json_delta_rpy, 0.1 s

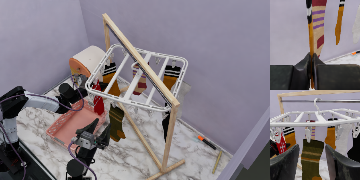R 265 -155 486, 86 29 43, 32 -95 1, 50. L 514 105 309, 85 -39 36, -41 -91 0, 4. Camera -86 -638 1371, 48 43 -76, 67 -74 0

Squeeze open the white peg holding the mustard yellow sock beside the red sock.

{"left": {"position": {"x": -8.0, "y": 0.6, "z": 5.6}, "rotation": {"roll": -0.2, "pitch": 0.1, "yaw": 3.4}, "grip": 0.00}}
